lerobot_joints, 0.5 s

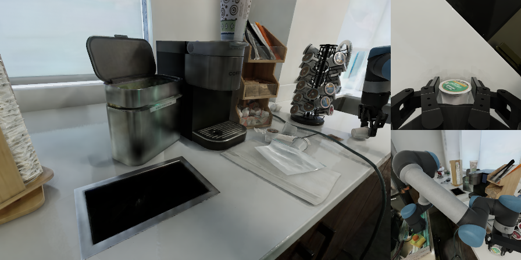R joints -236 -62 93 -122 -101 82, 433 -481 38, -14 -13 -98, -67 74 0, 46. Camera 271 471 320, 74 -53 -41, -57 -82 4
{"j1.pos": -235.7, "j2.pos": -62.4, "j3.pos": 92.9, "j4.pos": -121.9, "j5.pos": -100.9, "j6.pos": 81.7, "grip.pos": 54}

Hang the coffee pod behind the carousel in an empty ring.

{"j1.pos": -235.2, "j2.pos": -62.1, "j3.pos": 90.1, "j4.pos": -119.5, "j5.pos": -101.8, "j6.pos": 83.2, "grip.pos": 8}
